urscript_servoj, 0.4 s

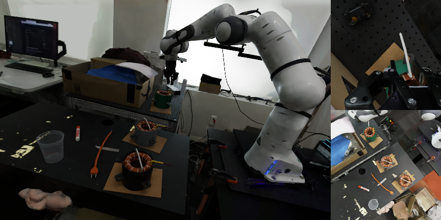R joints -37 47 -14 -72 3 117 -101, 482 -562 238, -14 -8 -99, -78 63 6, 35. Camera 406 577 572, 6 -90 -44, -98 -14 16
servoj([-0.6455, 0.8232, -0.2488, -1.2633, 0.0471, 2.0364, -1.7583])
rq_move(154)

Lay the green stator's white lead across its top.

servoj([-0.6396, 0.7782, -0.2616, -1.3214, -0.0136, 2.0594, -1.8678])
rq_move(155)
